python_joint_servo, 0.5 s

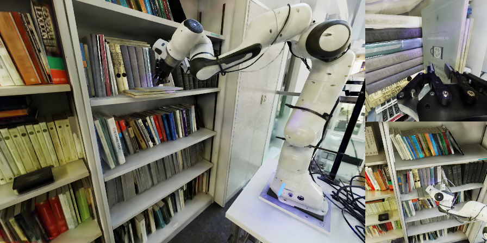R joints 0 -8 30 -111 -47 143 -22, 620 289 521, 81 -10 -58, -57 8 -82, 33. Camera -45 784 567, 65 -69 -32, -72 -69 2
arm.servo_j([-0.002, -0.136, 0.517, -1.943, -0.814, 2.494, -0.383])
arm.gripper.move(0.033)

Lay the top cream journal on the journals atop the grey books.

arm.servo_j([-0.173, -0.491, 0.501, -2.351, -1.237, 2.858, 0.040])
